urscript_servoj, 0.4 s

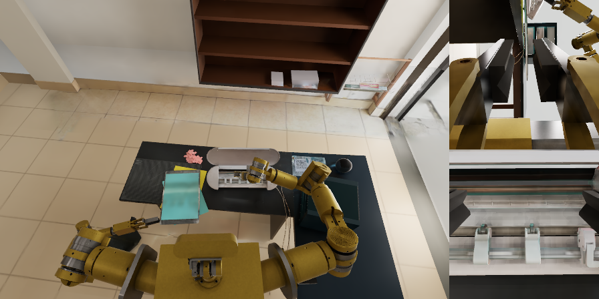R joints -27 72 29 -91 31 101 71, 539 -192 78, 53 -2 -85, -4 -100 0, 89. L joints 88 61 -95 -42 -124 90 37, 289 340 5, 24 -97 0, 0 0 100, 17. Camera -137 -40 1335, 56 -1 -83, -2 -100 0
servoj([-0.4759, 1.2501, 0.5042, -1.5954, 0.5392, 1.7693, 1.2359]) # right
rq_move(5) # right
servoj([1.5420, 1.0695, -1.6621, -0.7395, -2.1700, 1.5761, 0.6443]) # left
rq_move(208) # left

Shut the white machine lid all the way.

servoj([-0.3458, 1.2604, 0.5842, -1.6534, 0.6594, 1.9520, 1.2265]) # right
rq_move(1) # right
servoj([1.7244, 1.0105, -1.7055, -0.9975, -2.2339, 1.4448, 0.5424]) # left
rq_move(7) # left
